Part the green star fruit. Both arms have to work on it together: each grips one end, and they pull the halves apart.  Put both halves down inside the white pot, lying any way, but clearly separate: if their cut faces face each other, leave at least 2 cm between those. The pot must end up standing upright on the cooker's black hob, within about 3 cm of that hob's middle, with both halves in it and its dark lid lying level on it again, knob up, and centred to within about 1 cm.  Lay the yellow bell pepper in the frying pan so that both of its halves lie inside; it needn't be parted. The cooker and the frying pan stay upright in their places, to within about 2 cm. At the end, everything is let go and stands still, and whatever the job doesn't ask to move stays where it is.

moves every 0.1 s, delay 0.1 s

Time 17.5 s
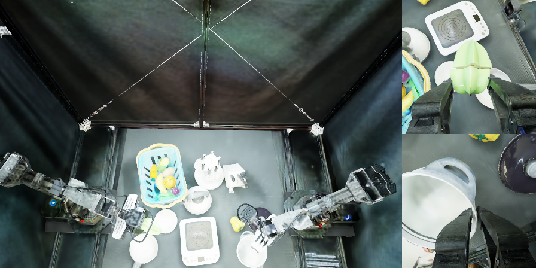C564 R564789275487599489564517575004 L459763284562576482473499404040

R442493520501482498497
R438496521501481498497
R436499520501481499497
R437502520501481499497
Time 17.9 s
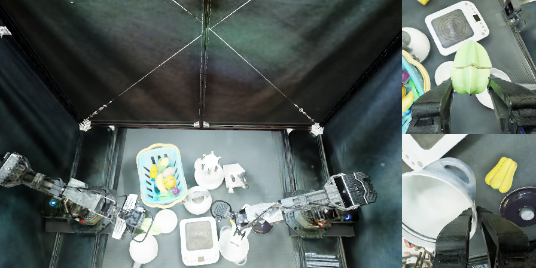C564 R546787282491599488547515587004 L459763284562576482473499404040

R437503520501481499497
R438504520501481498497
R438503520501480499497
R450509516501484499497
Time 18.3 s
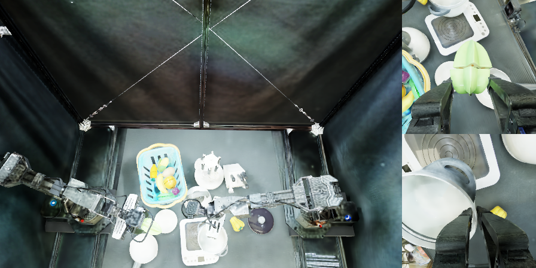C564 R520788292497599488522513597004 L459763284562576482473499404040

R462514512500489500497
R478517506500494501497
R491517501
R497514499
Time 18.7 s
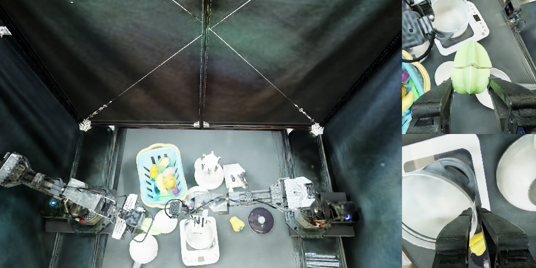C564 R508794297499599488510512599004 L459763284562576482473499404040

R499513498
R502509498
R504505498
R504502498
